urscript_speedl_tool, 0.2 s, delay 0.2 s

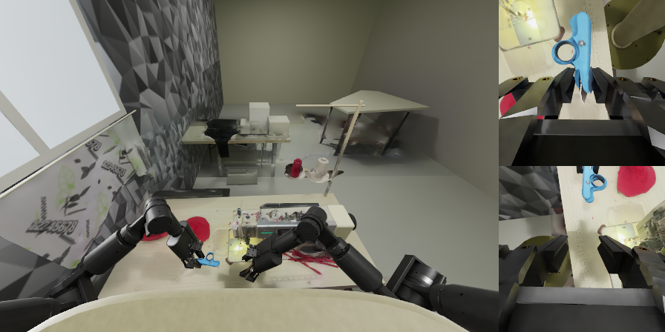R -20 701 280, -53 85 7, 13 0 99, 45. L -209 729 314, 21 98 -4, -17 0 -99, 24. Base. Camera 844, 0 61 80, 100 0 0

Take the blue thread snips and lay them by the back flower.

speedl(in_tool([-0.158, 0.016, -0.136, -0.23, 0.08, 0.35]), a=5) # right
rq_move(105) # right
speedl(in_tool([-0.232, 0.013, 0.000, 0.00, 0.01, 0.01]), a=5) # left
rq_move(189) # left
set_base([0.000, 0.000, 0.00])
